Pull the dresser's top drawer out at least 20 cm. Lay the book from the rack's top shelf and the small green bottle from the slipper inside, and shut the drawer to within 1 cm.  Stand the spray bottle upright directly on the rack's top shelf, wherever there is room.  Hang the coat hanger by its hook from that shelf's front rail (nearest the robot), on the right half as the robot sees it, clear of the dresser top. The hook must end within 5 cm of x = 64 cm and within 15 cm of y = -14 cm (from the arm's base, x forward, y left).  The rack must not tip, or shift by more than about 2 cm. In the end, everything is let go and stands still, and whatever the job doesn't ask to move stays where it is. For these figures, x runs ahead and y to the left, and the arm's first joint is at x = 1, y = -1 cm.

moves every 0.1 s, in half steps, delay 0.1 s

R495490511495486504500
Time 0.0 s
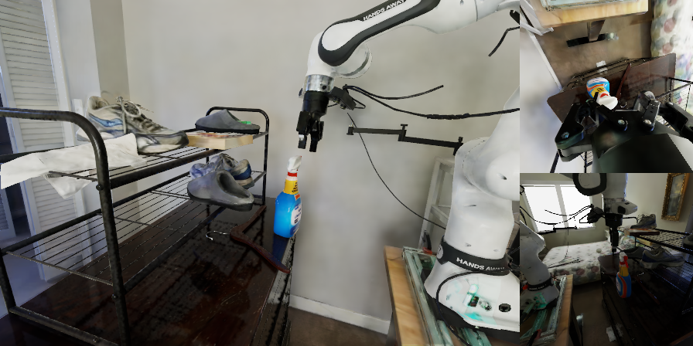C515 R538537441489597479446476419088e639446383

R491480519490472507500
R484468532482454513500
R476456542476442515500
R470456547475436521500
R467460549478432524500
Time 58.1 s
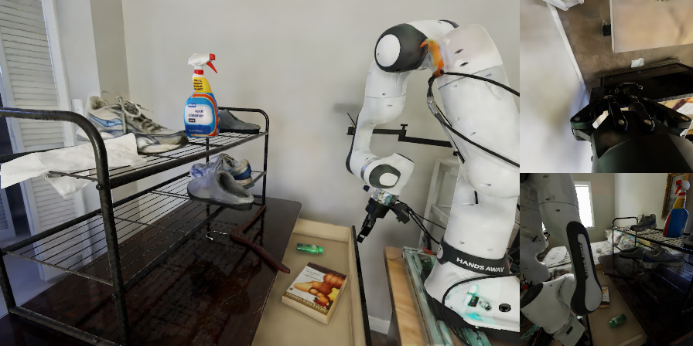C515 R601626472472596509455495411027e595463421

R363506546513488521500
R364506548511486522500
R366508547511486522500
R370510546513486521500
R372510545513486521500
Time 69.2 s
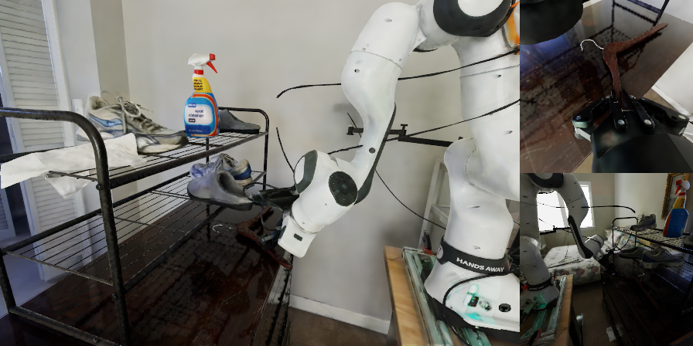C515 R513603417467574559589503545019e591455389

R587440541496570525490
R585432544497572530490
R574412557498572534490
R565398571496570538490
R552380584498566541490
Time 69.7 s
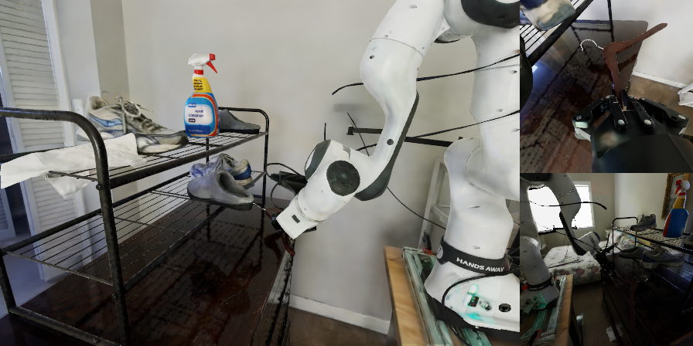C515 R524592427483570569598522503019e602450387

R540370592502562543490
R519358583515548544490
R499354570527536540490
R476354552540522535490
R458354541550512531490
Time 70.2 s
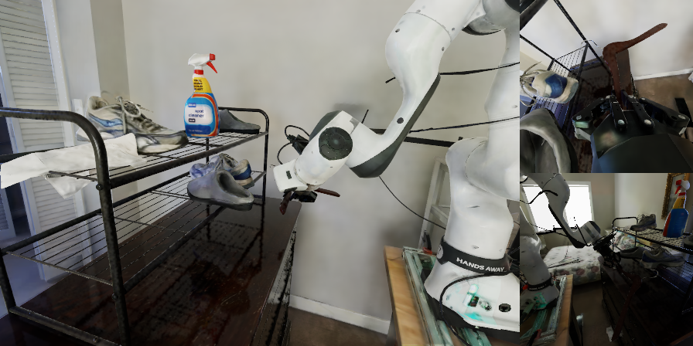C515 R526567445488558581586547479019e616446385

R446374527548504525490
R441394518543500521490
R445428506528492514490
R446456497517486513490
R446480490506478508490
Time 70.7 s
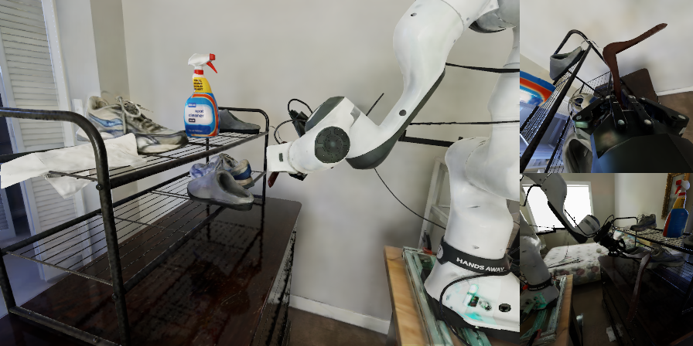C515 R518549448481535592578562493019e619446383

R445494483500474507490
R458504484498478504490
R476506491496488501490
R490508497494494499490
R496508501
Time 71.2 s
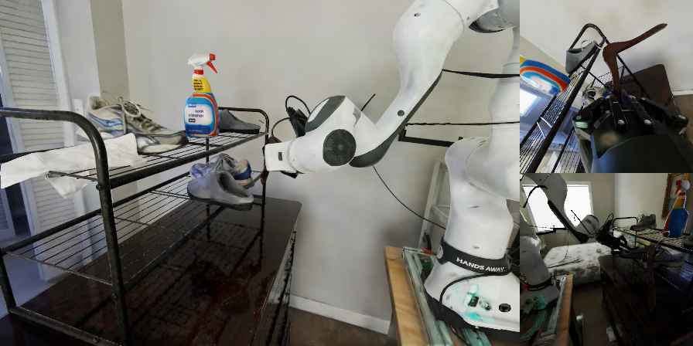C515 R510547446469531590576565503019e619446383

R497506502
R497506502
R498504501
hold
R496498498
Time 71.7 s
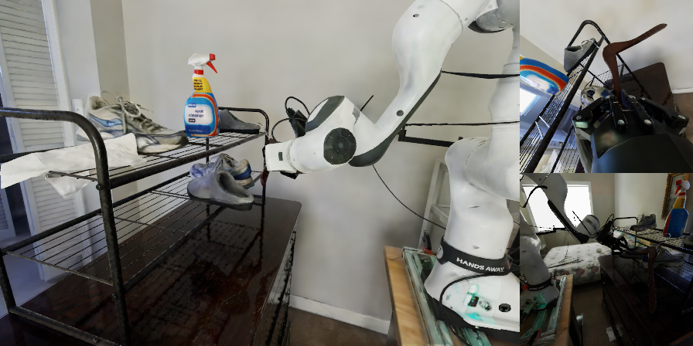C515 R510548446469533589576565503019e619446384

R498496497
R498496497
hold
hold
hold
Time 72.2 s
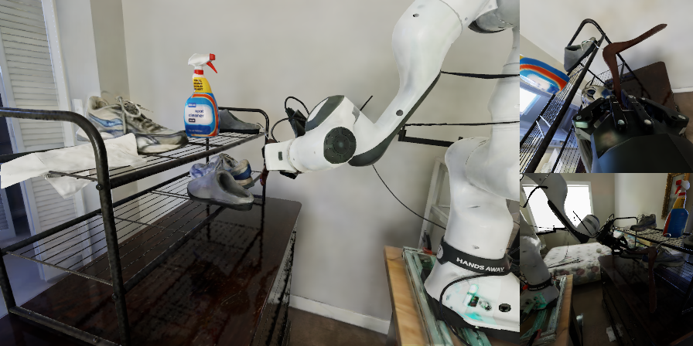C515 R510548446468534589576565503019e619446384

hold
hold
R495506504
R489514505
R483520507
R477528509
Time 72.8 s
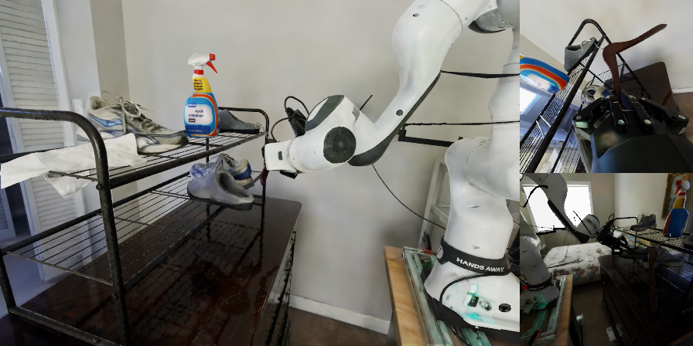C515 R509548446468534589576565503019e618446384

R471534511499502498490
R468538511
R468538511
R468540511
R474540512
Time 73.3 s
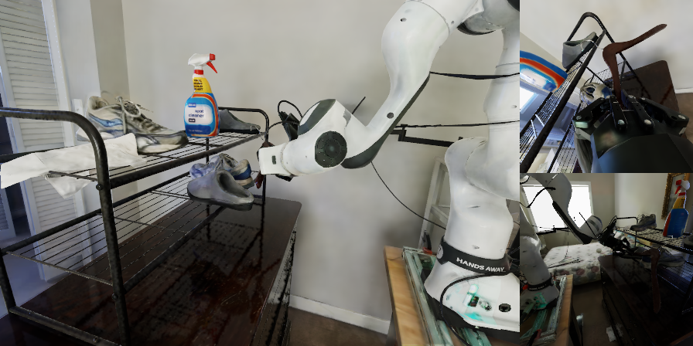C515 R506551448469534588578563503019e613447385

R480540510
R492540509503502508490
R499540506505500511490
R508538504507496517490
R517538503508492521490
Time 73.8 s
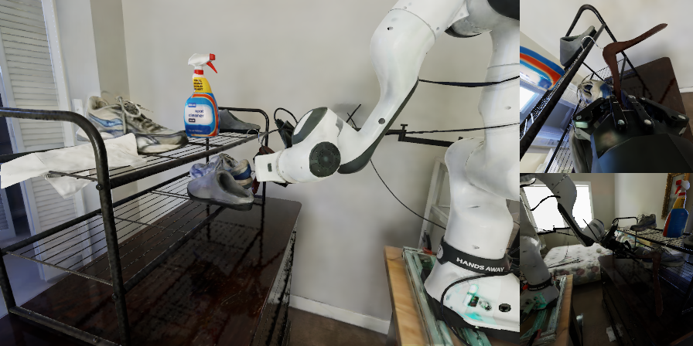C515 R504556449467532589576565505019e607448386

R521534502509486528490
R522532503509484536490
R516528508507484540490
R507528510507486540490
R499526513506486538490
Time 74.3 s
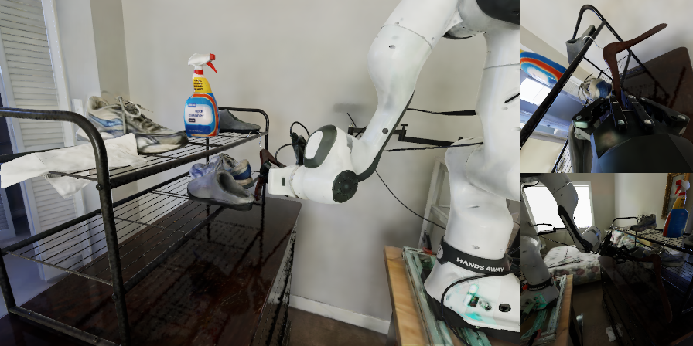C515 R506560449452520585562577517019e604449387

R494528512506486538490
R494528512506486538490
R494530512504486536490
R496526508502490526490
R501522504500496517490
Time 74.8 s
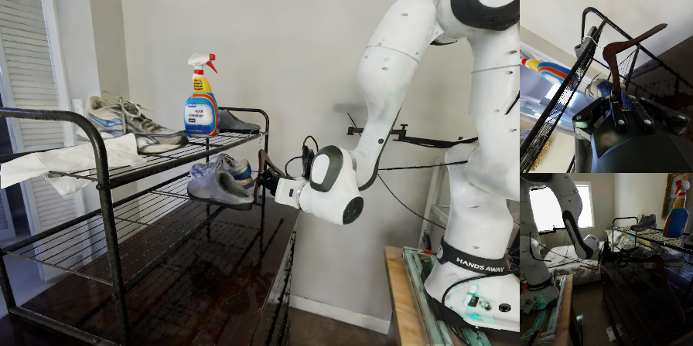C515 R504563451441506581543586525019e597452389

R502514503498498511490
R502508503499500508490
R501506502499500508490
R501506502498500507490
R503508500
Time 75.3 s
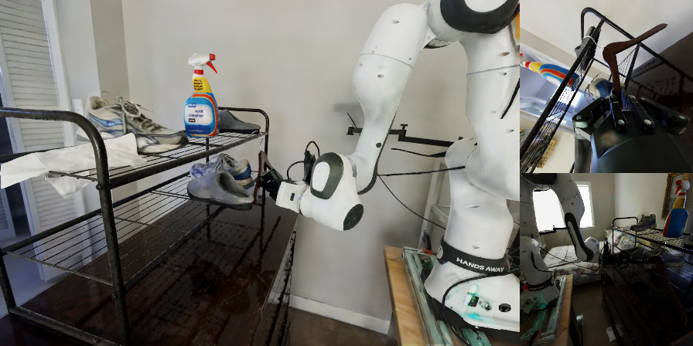C515 R504564451441504581540588525019e594453390

R503508500
R502506499
hold
hold
hold
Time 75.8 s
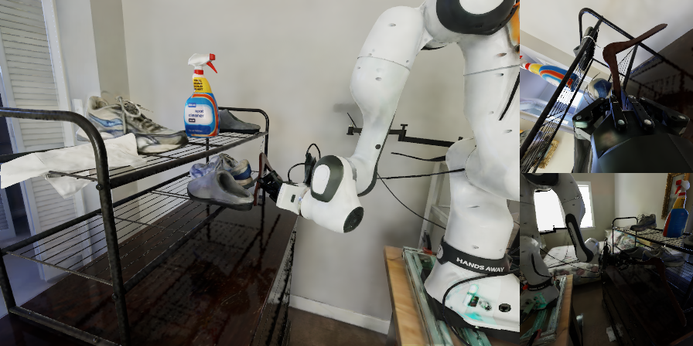C515 R504565451441504580539589525019e593454390

hold
hold
hold
R501498502502500499531
R503498500502500499531
R501498502502500499531
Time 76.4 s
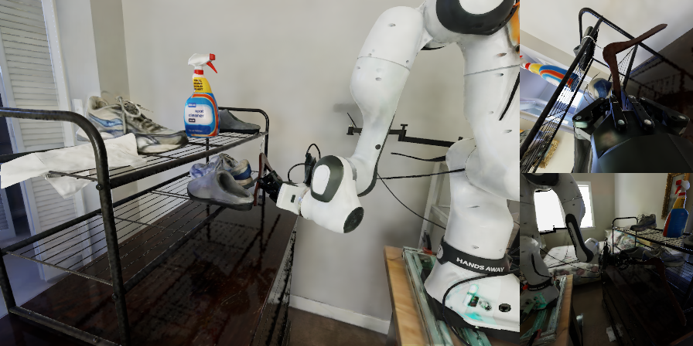C515 R504565451441503581539589525028e592454390

R500500500500500500522
R502502499499500498514
R502502499499500498505
R522500479
R542500459
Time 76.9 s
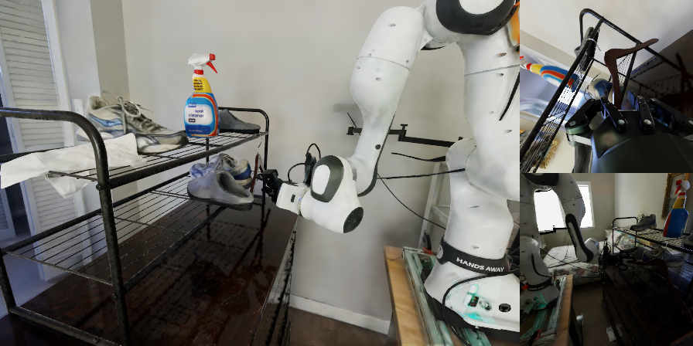C515 R504565451441503581539589525050e593454390

R557492439500506500500
R564478425500512500500
R554458415501524502524
R539440412501534502524
R527434418502538499536
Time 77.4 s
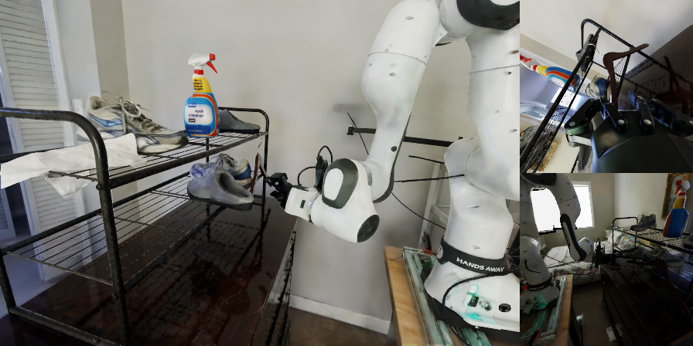C515 R512564441446504584540589522057e596452386

R514436425502538499527
R507456452499528498518
R503476478499518498509
R504492495499510498500
R506498501500508497500
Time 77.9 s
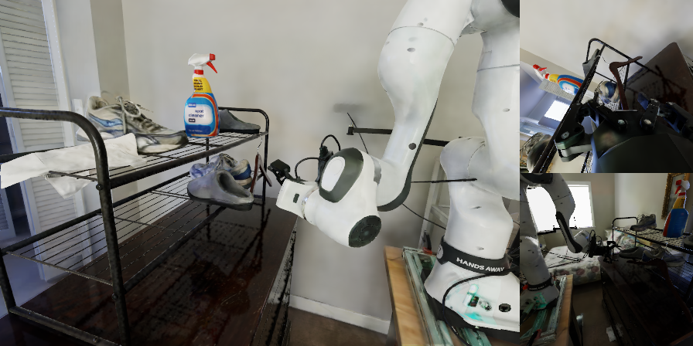C515 R513554430461503592543589516088e600450380

R507500500500506497500
R504500499500506497500
hold
R499500496
R499500496
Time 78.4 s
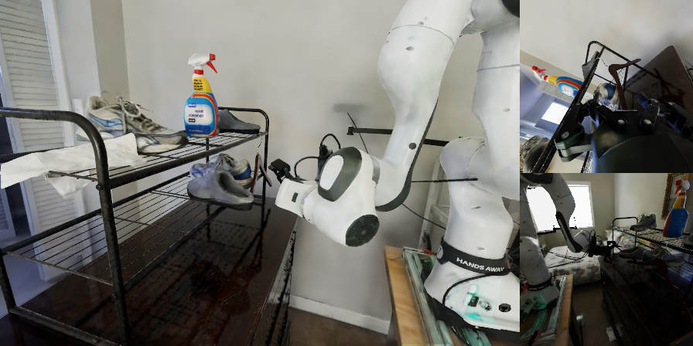C515 R514554430463503593544589515088e600450380

hold
hold
R500504503
R500504503
hold
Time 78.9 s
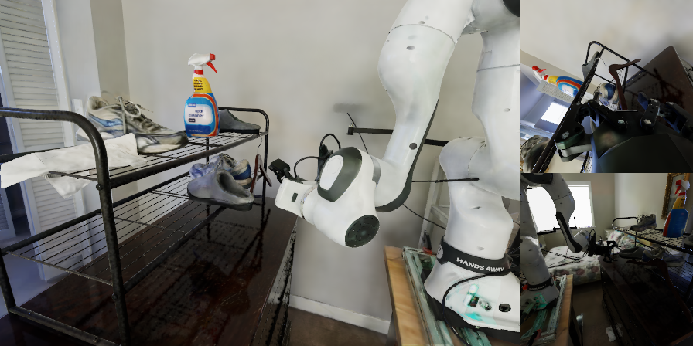C515 R514554430464503593544588515088e600450380

hold
hold
hold
hold
hold
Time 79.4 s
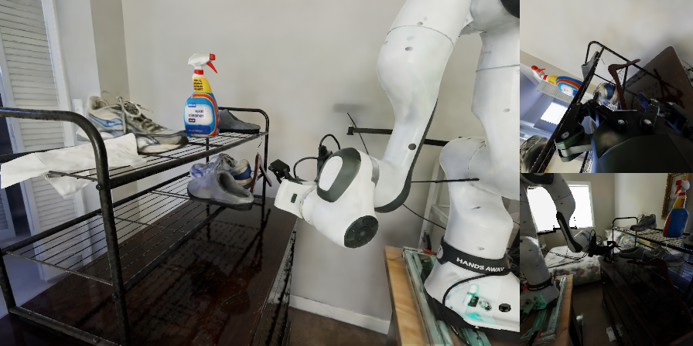C515 R514555430464503593545588515088e599450380

hold
hold
hold
hold
hold
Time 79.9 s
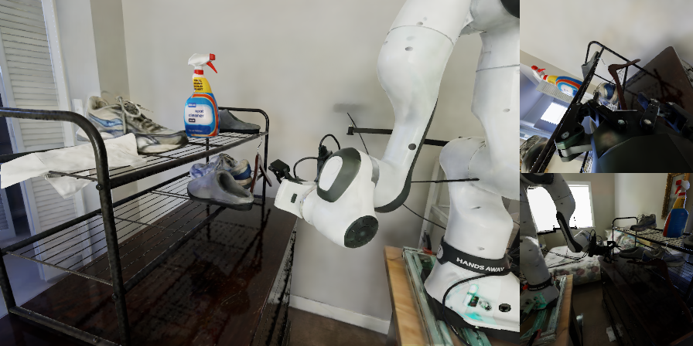C515 R514555430464503593545588515088e599450380

hold
hold
hold
hold
